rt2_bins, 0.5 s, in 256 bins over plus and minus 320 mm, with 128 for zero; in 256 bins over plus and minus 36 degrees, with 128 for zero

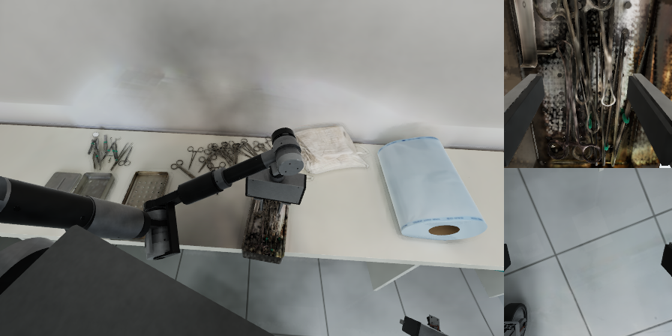R 466 -430 -210, 34 1 -94, 0 -100 -1, 82. L 510 132 77, 0 1 -100, 27 -96 -2, 46. Base. Head 25 50. Camera 139 34 723, 58 26 -77, 43 -90 2

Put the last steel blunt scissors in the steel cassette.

0 128 128 128 128 128 128 0 129 139 142 128 124 150 114 128 128 128 128 128
